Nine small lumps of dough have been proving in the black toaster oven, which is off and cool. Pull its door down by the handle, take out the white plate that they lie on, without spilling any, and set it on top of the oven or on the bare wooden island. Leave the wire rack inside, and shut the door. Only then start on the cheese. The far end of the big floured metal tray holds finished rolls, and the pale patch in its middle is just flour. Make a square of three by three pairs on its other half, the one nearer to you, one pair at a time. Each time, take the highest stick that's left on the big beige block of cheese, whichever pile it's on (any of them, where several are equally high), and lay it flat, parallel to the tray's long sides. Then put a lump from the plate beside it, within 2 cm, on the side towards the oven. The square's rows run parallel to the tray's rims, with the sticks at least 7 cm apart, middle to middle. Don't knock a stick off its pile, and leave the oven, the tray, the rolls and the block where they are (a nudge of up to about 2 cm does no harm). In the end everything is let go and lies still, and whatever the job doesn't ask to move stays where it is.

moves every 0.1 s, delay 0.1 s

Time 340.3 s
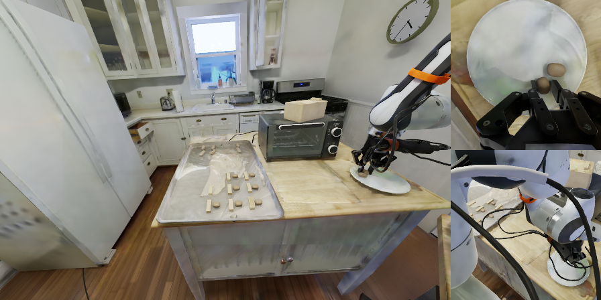C528 R643604370500600500406500534029e637448299

R500499499500501500470
R500499499500501500473
R500499499500501500482
R500499499500501500483
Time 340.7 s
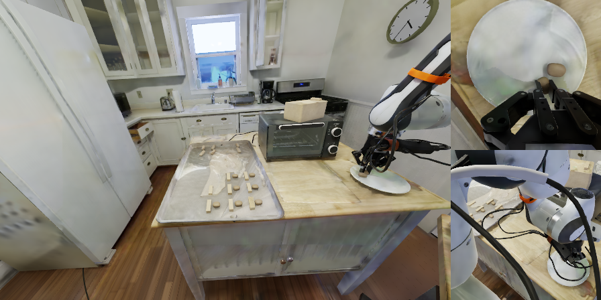C528 R643604370500600500406500534016e637448299

R500499499500501500483
R500499499500501500483
hold
hold
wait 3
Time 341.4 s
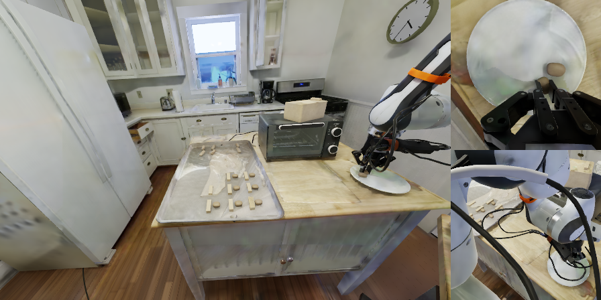C528 R643603370500600500406500534016e637448299

R500500498
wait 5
R500485500
R500470500
R493459499
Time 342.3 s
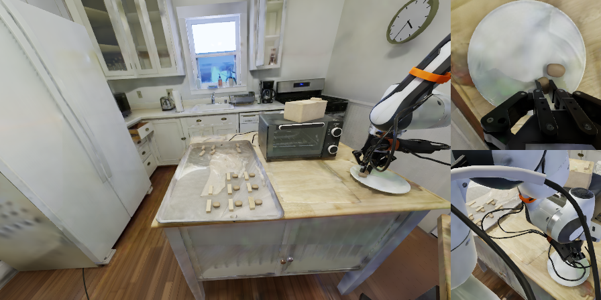C528 R643602370499600499406500535016e638447296

R487452499
R473462497500493498490
R463474495500488498490
R455488493500483498490
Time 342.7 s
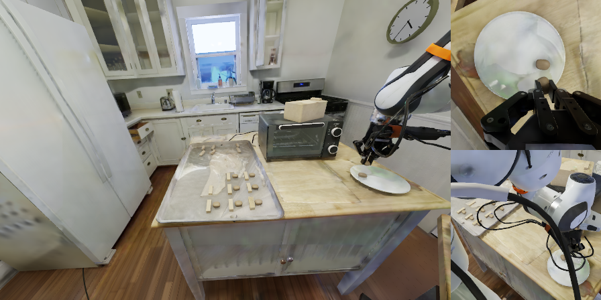C528 R637589370499600500405499531016e637443287

R452497492500482498490
R452501493500481498490
R454501495500480498490
R455501496500479498490
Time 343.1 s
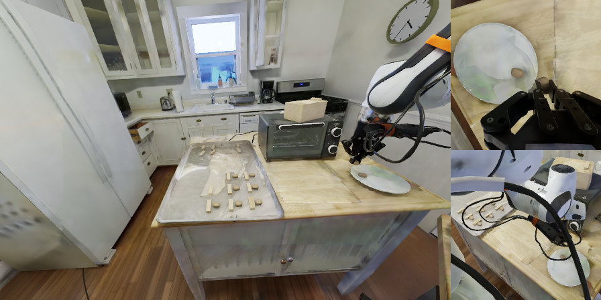C528 R622588367499600500401499516016e635442284

R455500497500478498490
R454500499500478499490
R453500500500478499490
R453500502500478499490
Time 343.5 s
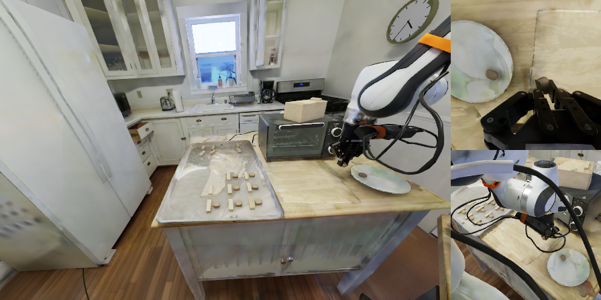C528 R608588365499600500400499497016e632442283

R452501502500478498490
R451502503499478498490
R450504503499478498490
R450505504499478498490
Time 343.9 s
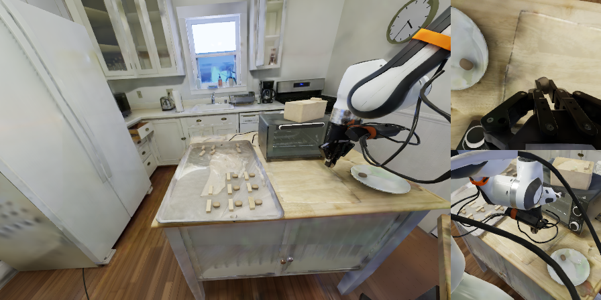C528 R593586363499600501402499478016e629443283

R450506504499478498490
R450507504499479498490
R449507505499479498490
R448507505499478499490
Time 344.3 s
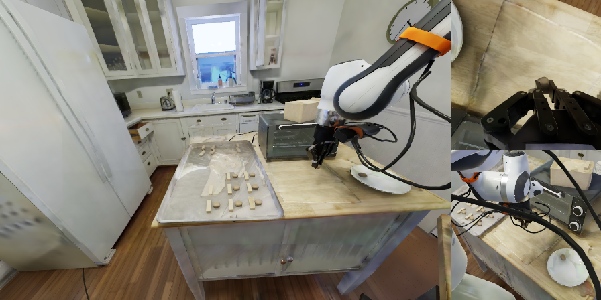C528 R579586362499600501408500460016e626444286

R448508505499478499490
R448508504499478498490
R447508504499478498490
R446508504499478498490
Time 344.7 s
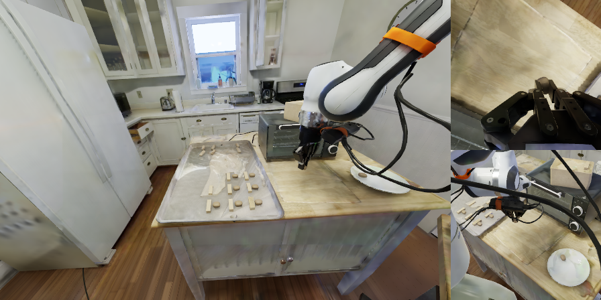C528 R565586361499600500417500444016e621446289

R446508504499478499490
R446509504499478499490
R446509504500478499490
R446510504500479498490
